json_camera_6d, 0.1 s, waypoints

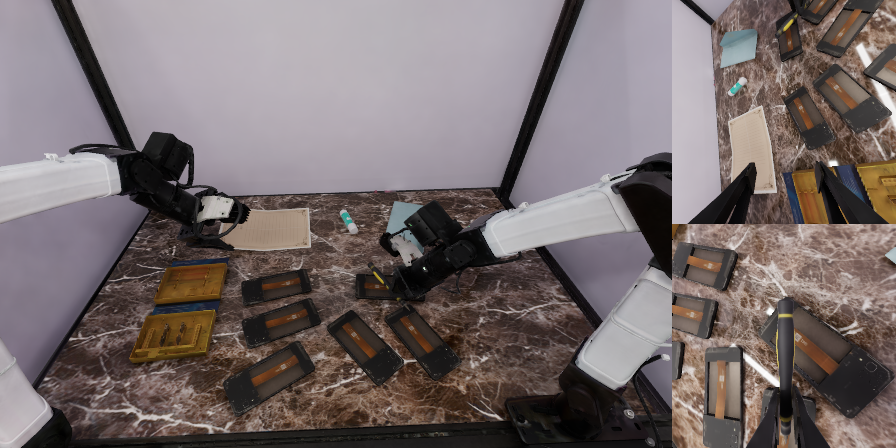R 128 144 723, -44 50 74, 78 -19 60, 11. L -214 18 690, 59 44 68, -16 89 -43, 57. Camera 622, -1 -78 -63
{"right": {"position": [0.128, 0.144, 0.723], "rotation": [-0.443, -0.843, 0.306, 0.779, -0.192, 0.597], "gripper": 0.011}, "left": {"position": [-0.214, 0.018, 0.690], "rotation": [0.789, -0.142, -0.598, -0.165, 0.888, -0.429], "gripper": 0.057}}

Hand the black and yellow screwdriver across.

{"right": {"position": [0.062, 0.114, 0.710], "rotation": [-0.512, -0.858, 0.053, 0.568, -0.291, 0.770], "gripper": 0.000}, "left": {"position": [-0.187, 0.033, 0.679], "rotation": [0.669, -0.122, -0.733, -0.339, 0.827, -0.448], "gripper": 0.056}}
